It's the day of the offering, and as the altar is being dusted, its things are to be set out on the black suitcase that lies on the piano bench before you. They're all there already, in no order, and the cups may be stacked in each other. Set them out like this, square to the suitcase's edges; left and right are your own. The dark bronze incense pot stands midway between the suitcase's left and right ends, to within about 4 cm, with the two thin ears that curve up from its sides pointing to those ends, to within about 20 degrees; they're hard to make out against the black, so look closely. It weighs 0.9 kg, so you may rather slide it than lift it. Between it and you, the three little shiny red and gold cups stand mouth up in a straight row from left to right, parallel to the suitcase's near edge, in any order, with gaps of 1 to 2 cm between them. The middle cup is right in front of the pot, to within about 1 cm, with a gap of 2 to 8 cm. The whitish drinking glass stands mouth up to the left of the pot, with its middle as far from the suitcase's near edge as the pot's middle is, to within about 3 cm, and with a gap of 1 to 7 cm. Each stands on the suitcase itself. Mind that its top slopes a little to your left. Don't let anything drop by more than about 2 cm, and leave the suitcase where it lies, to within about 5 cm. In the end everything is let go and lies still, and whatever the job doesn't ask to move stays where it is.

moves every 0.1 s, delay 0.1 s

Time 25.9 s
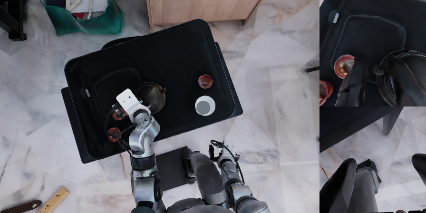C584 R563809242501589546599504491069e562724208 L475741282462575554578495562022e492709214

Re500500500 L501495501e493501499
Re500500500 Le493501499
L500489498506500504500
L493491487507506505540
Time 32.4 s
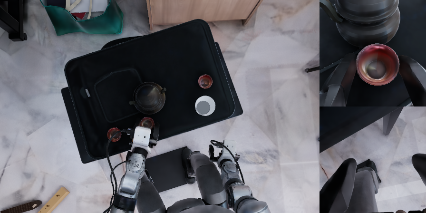C584 R563809242501589546599504491069e562724208 L492754265521556581598494479048e472719184

L518501494501509500490
L513501495501507501490
L510502496501505501490
L508502497501503500490
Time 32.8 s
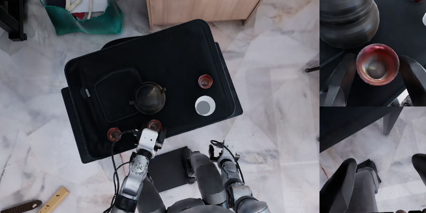C584 R563809242501589546599504491069e562724208 L498754263529555578595494469048e472719184

L507503498
L506504498500501500490
L506504498
L505504498500501501490
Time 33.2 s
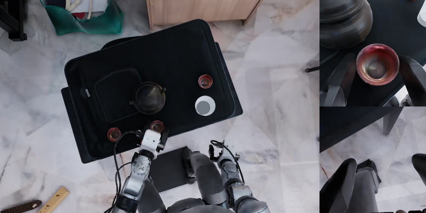C584 R563809242501589546599504491069e562724208 L500755263531555578594494467048e472719184

L506504498500502500490
L503503498
L502501499
hold
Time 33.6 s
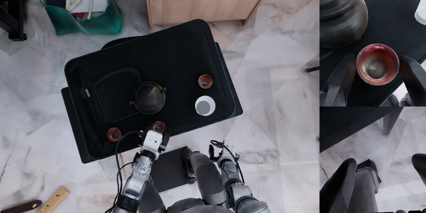C584 R563809242501589546599504491069e562724208 L502756262532555577594495465048e473720184

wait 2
L502502498
L503504496
L502505497
L501505498
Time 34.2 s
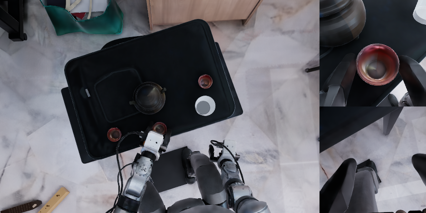C584 R563809242501589546599504491069e562724208 L503756262532555577593495465048e473720183

L500503499500499501514
L500502499500499500509
L500501500500500500505
hold
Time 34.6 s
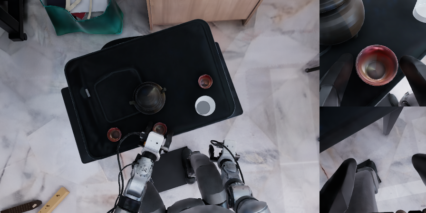C584 R563809242501589546599504491069e562724208 L503757261532555577593495465057e473720183

hold
hold
L498494497
L497487495
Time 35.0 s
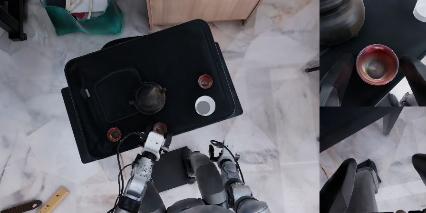C584 R563809242501589546599504491069e562724208 L503757261532555577593495465056e473720183

L496478491
L494475489
L510481497500503499513
L526489508500507499513
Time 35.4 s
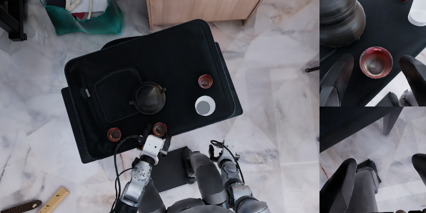C584 R563809242501589546599504491069e562724208 L502751259533554577593496464059e471719181

L527497510499507499508
L528502509498509501500
L532502510499510501500
L537500513499511501500
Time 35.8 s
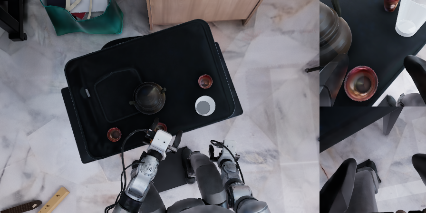C584 R563809242501589546599504491069e562724208 L511748263540553575590496456069e473719188

L538490514499512501500
L540479515499514501500
L537474513499514501500
L532476509498513500500
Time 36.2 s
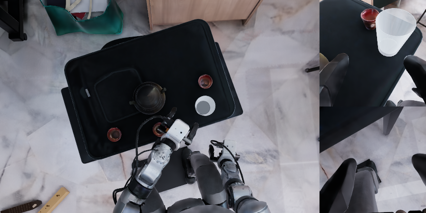C584 R563809242501589546599504491069e562724208 L525741270550552569582498442069e478717199

L518488504497508500500
L508496500497504499500
L502501498
L502499499
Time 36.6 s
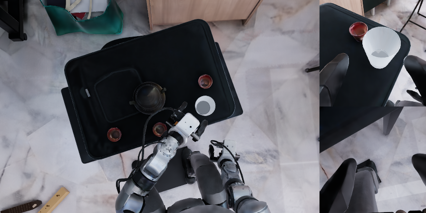C584 R563809242501589546599504491069e562724208 L531737272555553564576498435069e480715205

hold
L501498500
hold
hold
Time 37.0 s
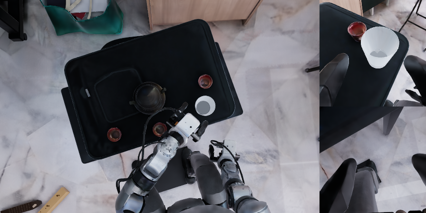C584 R563809242501589546599504491069e562724208 L531737272556554563576497435069e480715205

hold
hold
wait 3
L509510507
L518521513
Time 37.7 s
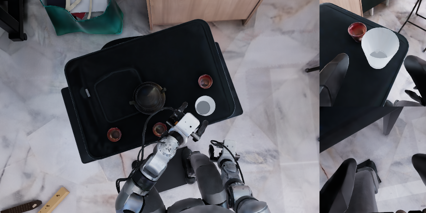C584 R563809242501589546599504491069e562724208 L531737272556553563576496435069e480714206

L518522513
L513524512
L513523512
L514520511
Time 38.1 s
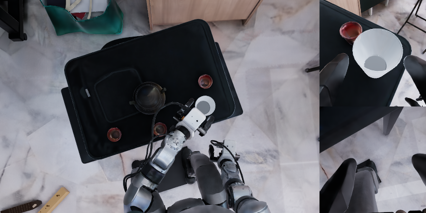C584 R563809242501589546599504491069e562724208 L538743276557553563576494435069e486713209

L510518509
L505513506
L504509503
L502505501501501502481
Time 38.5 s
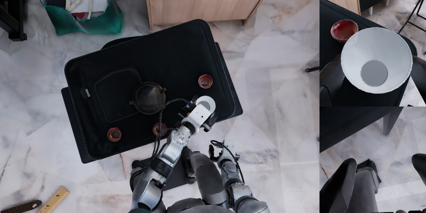C584 R563809242501589546599504491069e562724208 L541749279557553563577495436069e492711212

L502502500501501502481
L501500500502501502488
L501500500502501501488
L501500500501501501488
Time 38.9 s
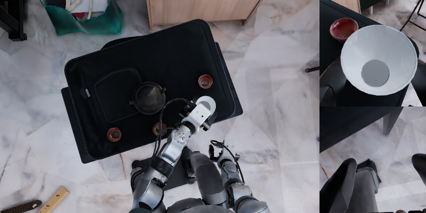C584 R563809242501589546599504491069e562724208 L541749280556554563577495436062e493711212

L501497499
L501493499
L497480497501499501490
L494468497501497500490
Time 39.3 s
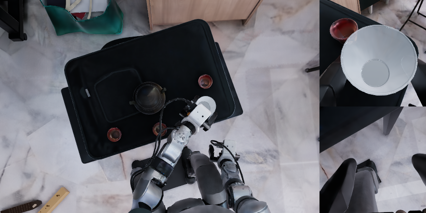C584 R563809242501589546599504491069e562724208 L541748279556555562576496435062e492711212

L495474497501497499490
L501484498
L501495500
L500497501
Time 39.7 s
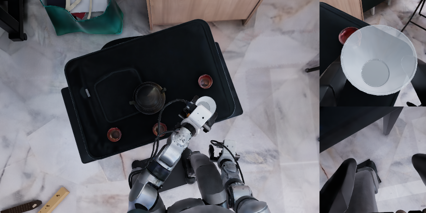C584 R563809242501589546599504491069e562724208 L540742278554554564577497437062e489712211

L500497501
L500497501
L500497501
hold
hold
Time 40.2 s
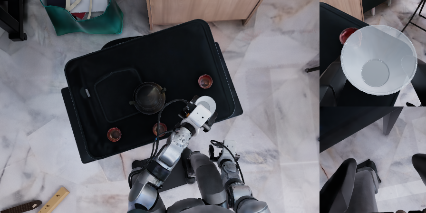C584 R563809242501589546599504491069e562724208 L540742279554554564578496437062e489712211

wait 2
L490492495500496500490
L480484490500493500490
L470485484500491500490
L468490482500491500490
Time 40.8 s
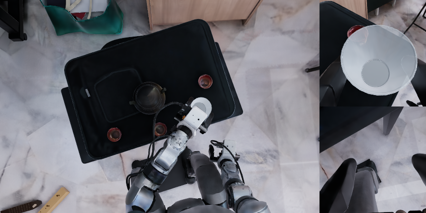C584 R563809242501589546599504491069e562724208 L535739277550554567581496442062e486714208

L467495482500491500490
L467496483500492500490
L466497482500492500490
L466499483500491500490
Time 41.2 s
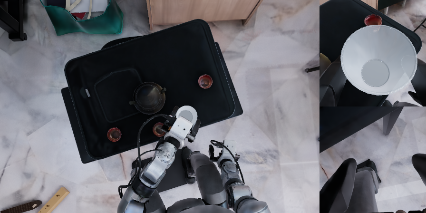C584 R563809242501589546599504491069e562724208 L522738270543554572587496452062e480718199

L466499484500491500490
L464499485500491500490
L463500486500491500490
L462501492500491499490
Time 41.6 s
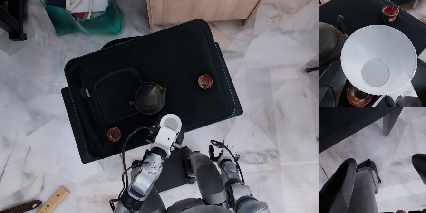C584 R563809242501589546599504491069e562724208 L510739264534555576592496462062e474719190

L461500497500491499490
L461500501500491499490
L461501505500491499490
L460501511500490499490
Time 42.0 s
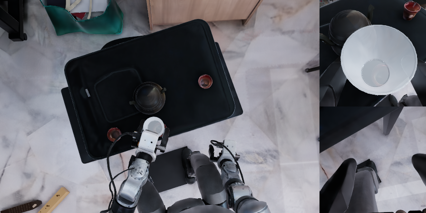C584 R563809242501589546599504491069e562724208 L497739262526555580596495472062e470718184

L460503513499490500490
L460504515498490500490
L459504517498490500490
L460504517499490500490
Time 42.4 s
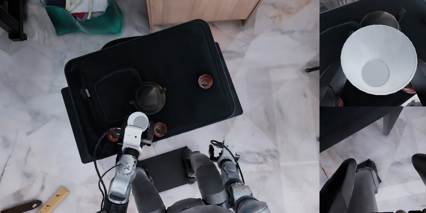C584 R563809242501589546599504491069e562724208 L484739267517555582598494483062e468717185

L460507517499490500490
L459509518499490500490
L459509517498490501490
L463519515498489501490
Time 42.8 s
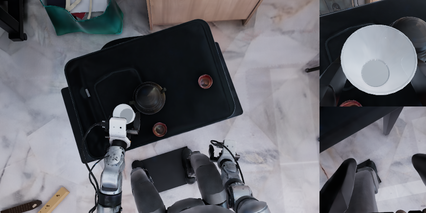C584 R563809242501589546599504491069e562724208 L472741273509555583600492494062e467716190

L467528513499489501490
L475526509499491501490
L483523505499494502490
L491521503500497502490
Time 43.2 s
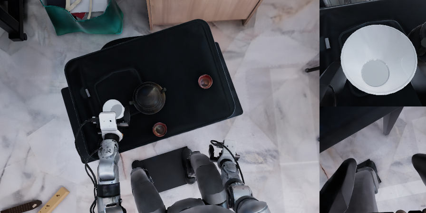C584 R563809242501589546599504491069e562724208 L463749277500556583599491506062e468715194

L495517502
L497510501
L498503501500501503514
L499502500499501502508
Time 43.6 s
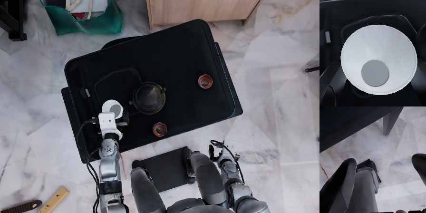C584 R563809242501589546599504491069e562724208 L462754277498556583599491509063e470716195

L499502500499501502506
L499504498
L499504498
L499504498
L499498493
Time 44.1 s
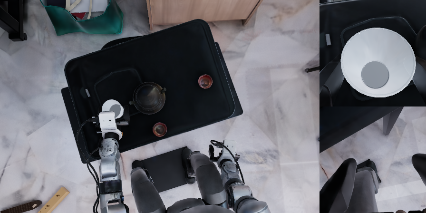C584 R563809242501589546599504491069e562724208 L462753278498555583599492508069e469716195

L499492488
L499476481
L499465476
L499471483
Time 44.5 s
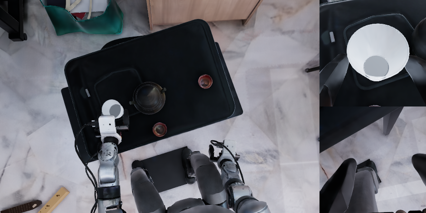C584 R563809242501589546599504491069e562724208 L461750273497557582600495507069e468716191

L501484493
L499496498
L497499498
L498500498
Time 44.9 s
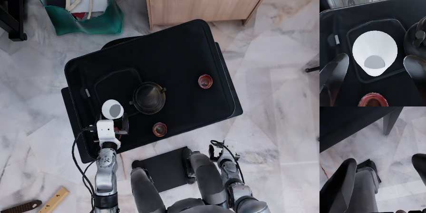C584 R563809242501589546599504491069e562724208 L462744271498556583600494506069e466716187

L497501498
L498500499
hold
hold
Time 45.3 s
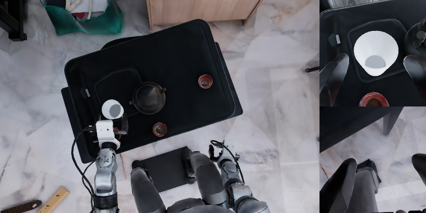C584 R563809242501589546599504491069e562724208 L462744270498556583600493507069e466716187

hold
hold
L500505487502504500500
L500509475504509500500
L500509469507512501500
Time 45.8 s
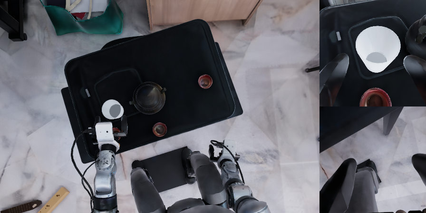C584 R563809242501589546599504491069e562724208 L461746267499557582600493506069e466716184

L502503475509512501500
L501501480509510501500
L500500486507508501500
L499502487505506501500
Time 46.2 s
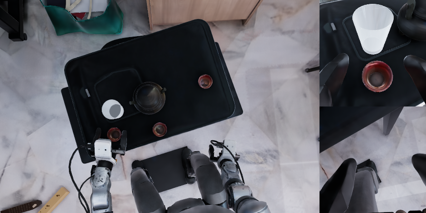C584 R563809242501589546599504491069e562724208 L462749257510550586599492493069e464715173

L499503488503505501500
L498504489503504501500
L498503491502504501500
L498504492502503501500
